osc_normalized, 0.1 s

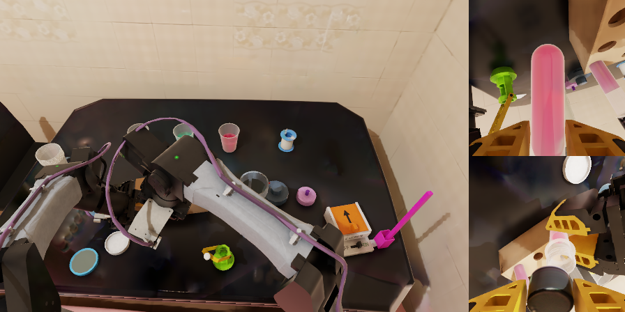R 259 146 226, 23 33 -92, 23 90 38, 30. L 284 190 145, 21 -68 -70, 96 3 26, 22. Camera -61 -31 788, 64 4 -77, 7 -100 0

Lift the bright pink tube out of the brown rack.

[0.001, 0.002, 0.004, 0.000, 0.000, 0.000, 1.00, 0.000, 0.000, 0.000, 0.000, 0.000, 0.000, 1.00]
